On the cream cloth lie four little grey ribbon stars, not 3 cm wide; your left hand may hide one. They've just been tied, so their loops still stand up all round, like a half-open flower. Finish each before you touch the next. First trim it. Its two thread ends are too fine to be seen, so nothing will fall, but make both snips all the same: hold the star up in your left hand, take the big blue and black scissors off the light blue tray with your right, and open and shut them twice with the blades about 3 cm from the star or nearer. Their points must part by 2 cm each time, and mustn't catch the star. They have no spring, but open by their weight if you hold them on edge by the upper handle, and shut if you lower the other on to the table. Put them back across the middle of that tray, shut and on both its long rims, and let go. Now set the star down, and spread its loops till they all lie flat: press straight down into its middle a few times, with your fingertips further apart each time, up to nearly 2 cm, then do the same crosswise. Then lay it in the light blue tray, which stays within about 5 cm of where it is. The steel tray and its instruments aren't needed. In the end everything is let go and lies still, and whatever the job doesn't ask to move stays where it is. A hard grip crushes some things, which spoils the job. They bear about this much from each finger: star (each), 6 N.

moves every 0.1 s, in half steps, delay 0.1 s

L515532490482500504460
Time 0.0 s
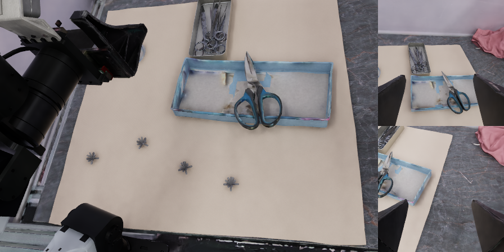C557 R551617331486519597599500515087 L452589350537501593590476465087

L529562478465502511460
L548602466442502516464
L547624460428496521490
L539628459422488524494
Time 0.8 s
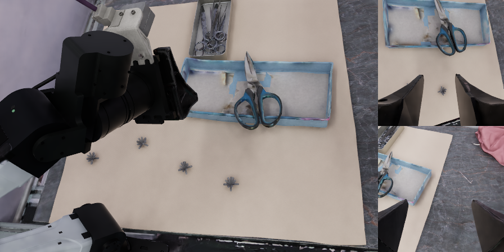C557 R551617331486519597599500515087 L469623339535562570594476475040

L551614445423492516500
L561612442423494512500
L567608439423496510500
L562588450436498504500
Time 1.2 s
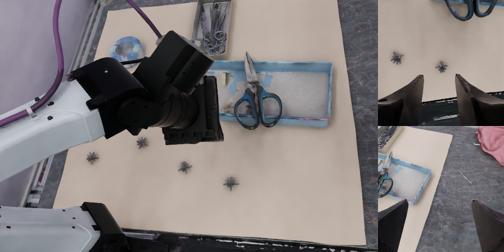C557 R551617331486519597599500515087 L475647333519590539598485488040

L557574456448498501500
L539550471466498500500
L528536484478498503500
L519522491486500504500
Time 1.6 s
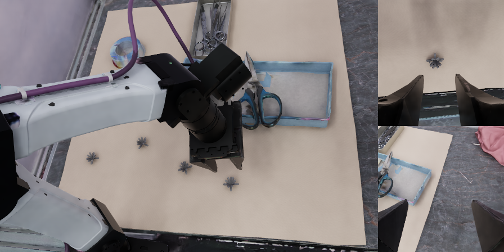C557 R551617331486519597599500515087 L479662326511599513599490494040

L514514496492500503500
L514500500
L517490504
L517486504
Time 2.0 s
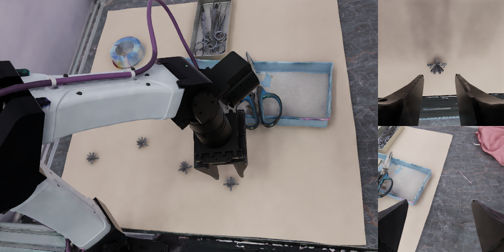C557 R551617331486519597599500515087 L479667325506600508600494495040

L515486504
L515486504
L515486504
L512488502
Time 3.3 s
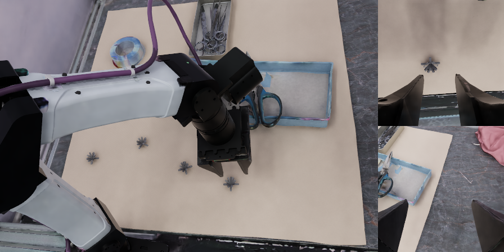C557 R551617331486519597599500515087 L482665325509599508600492494040

hold
L504502498498506500500
L507506495498510502500
L505510495499508504500
L501512494497508504500
L497514494497506504500
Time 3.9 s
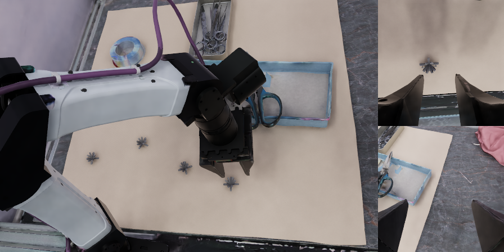C557 R551617331486519597599500515087 L482666325507599507600493493040

L496514497497506504500
L496514497497504504500
L496514497497504504500
L496514497497504504500
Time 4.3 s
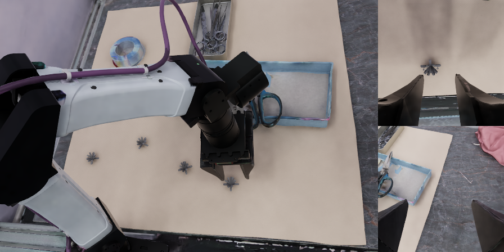C557 R551617331486519597599500515087 L482668324505600505600495492040

L496514497497504504500
L493518495495504507500
L491524493495504509500
L491524493495504509500
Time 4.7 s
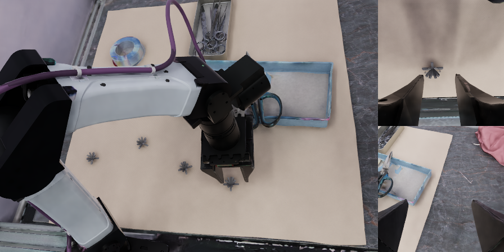C557 R551617331486519597599500515087 L481670323502600502600498493040

L491524495495504509500
L494516497497504504500
L496514499499504504500
L500508500
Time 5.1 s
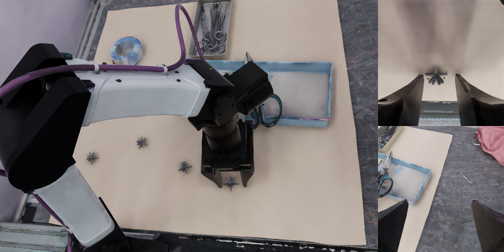C557 R551617331486519597599500515087 L480674322498600499600502492040

L500506500
L500504500
L500504500
L500504500
L500504500
L500504500
L500504498
L500504498
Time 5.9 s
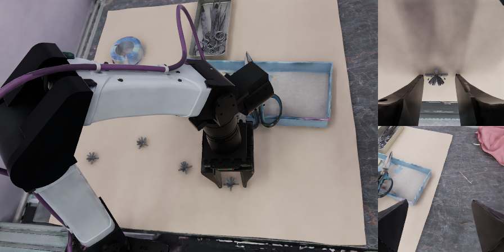C557 R551617331486519597599500515087 L480674322497600499600502492040

L498504498
L498504496
L498504496
L498504498
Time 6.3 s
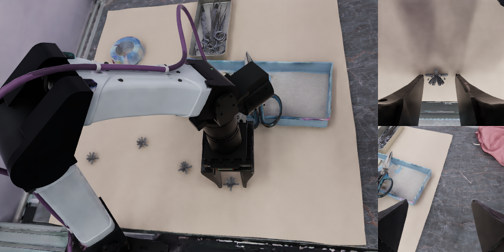C557 R551617331486519597599500515087 L480674323497600499600502491040

L498504498498500500486
L498504496498500500486
L496504499498500502490
L490504499
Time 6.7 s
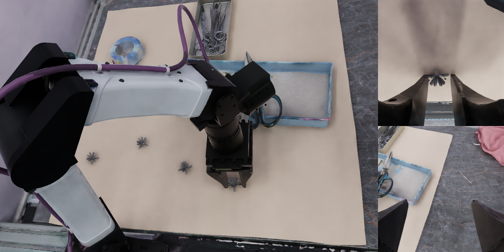C557 R551617331486519597599500515087 L481674322499600499600500490028

L490504499
L492504499
L492502499
L490504499
L490502499
L490504499
R476506517483498496460 L487468506
R450514533469496494460 L481432512
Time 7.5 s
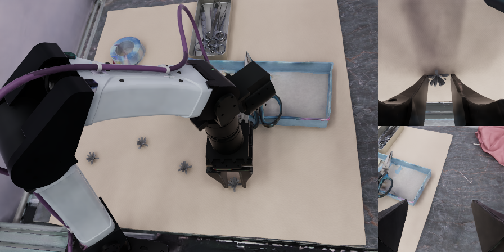C557 R551618331486519597599500515082 L481674322499600499600501490028

R418532555448494489460 L458402546
R396552568434492488479 L440382580502502500500
R394570566427494485484 L411390610
R399578560426496485494 L394406617502508500500
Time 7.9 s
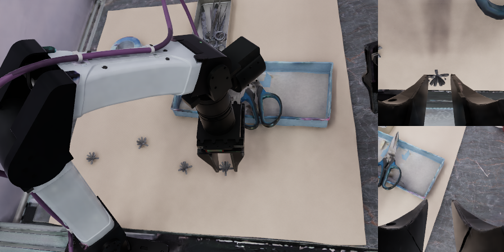C557 R540623339482540590598498521034 L478666327497600497600502490028

R398576554426496485500 L396440602500514502500
R394582550424494486500 L405462589500516502500
R395590542421492484500 L433496559498516502500
R395596534417492485500 L456516534498514502500
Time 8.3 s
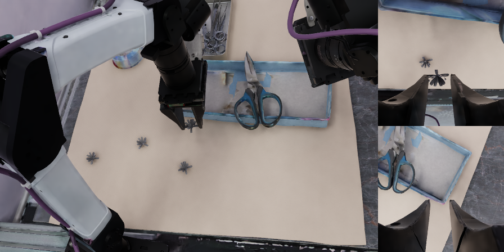C557 R520637355484574565597499524028 L463656348499600499600501491028

R417590513427492485500 L480510515500510502500
R439580494436494486500 L493500511504506499500
R475566463450496486500 L495496507
R494548456464498489500 L495494509
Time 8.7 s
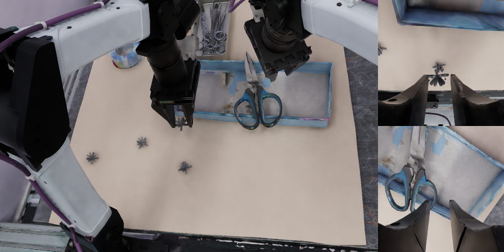C557 R506652365487591539596502528028 L459658350497600496599502486028

R506536453474500489500 L497494506
R504524465483500492500 L497494506
R499518476489500495500 L497494506
R495516480491500495500 L497494504
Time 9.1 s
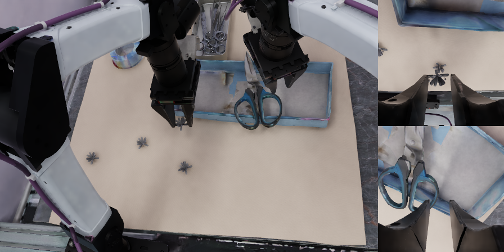C557 R507657362490595529596501528028 L459658350497600497599502486028

R496510482494500497500 L498494502
R496508482494500497500 L498494502
R496508484494498497500 L498494500
R496508482494498497500 L498494500
R496508484494498497500 L498494500
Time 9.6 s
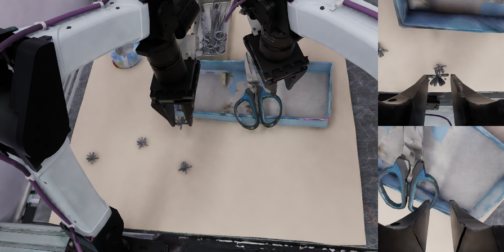C557 R507657361491596528596501528028 L459658351497600497599502486028

R497504490
R498500496
R500496502
R499490506 L500504498
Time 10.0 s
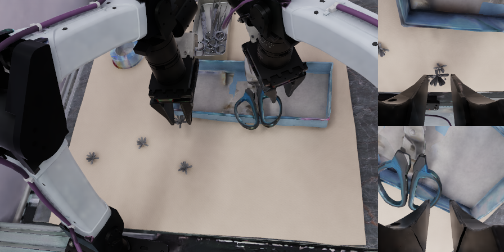C557 R506659359492597524596501529028 L459657351498600499599502486028

R499490506
R499492506
R501494504
hold
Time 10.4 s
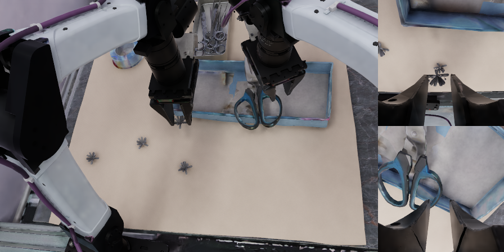C557 R506659359492596525596501529028 L458658351498600498599502486028

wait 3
R499500506
R495504511
R495506511500500500500
R499512508
R504520499494500497500
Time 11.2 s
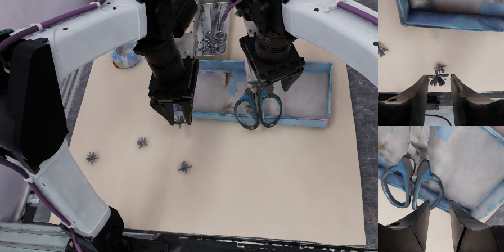C557 R505657361490596527596501529028 L459658351498600498599502486028

R505524495493498495500
R505524495493500495500
R505522495493500495500
R506520497496500497500
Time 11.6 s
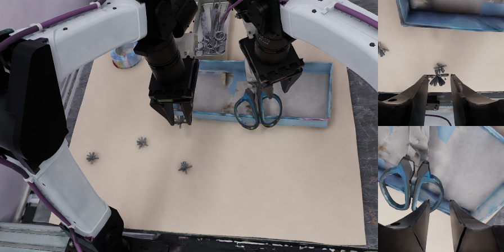C557 R505659361491596526596501529028 L459658351498600498599502486028

R506520497496500497500
R505530495493500495500
R507544493491498493500
R509552493489500491500
